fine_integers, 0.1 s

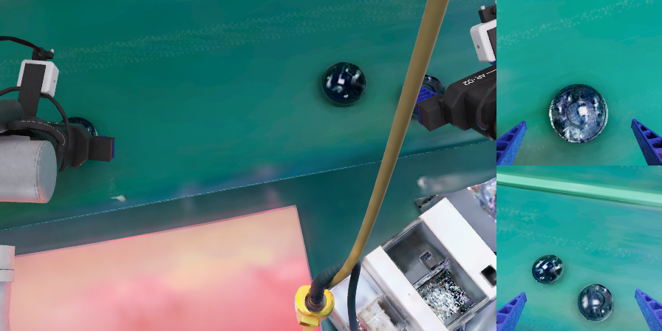R 539 -324 179, 79 21 -58, 26 -97 0, 103. L 595 191 60, 53 -15 -84, -28 -96 0, 103. Camera 149 12 1009, 35 -7 -94, -19 -98 0
53899,-32436,17947,-26648,-3488,-13779,10340,59455,19050,6028,29081,-4186,8714,10340

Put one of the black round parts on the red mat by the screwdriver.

53899,-32436,17947,-26648,-3488,-13779,10340,59766,18955,5176,29073,-4184,8738,8940
